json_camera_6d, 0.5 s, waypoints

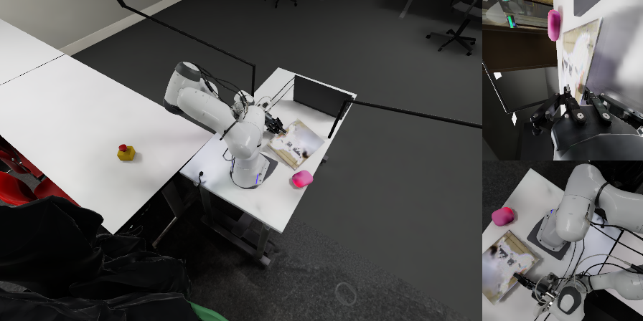R 242 -153 1353, 77 64 2, -30 32 90, 31. Camera 1052, 0 -59 -81
{"arm": {"position": [0.242, -0.153, 1.353], "rotation": [-0.569, 0.696, -0.438, -0.296, 0.324, 0.899], "gripper": 0.031}}

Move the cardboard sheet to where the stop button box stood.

{"arm": {"position": [0.232, -0.155, 1.350], "rotation": [-0.575, 0.661, -0.483, -0.475, 0.211, 0.854], "gripper": 0.048}}
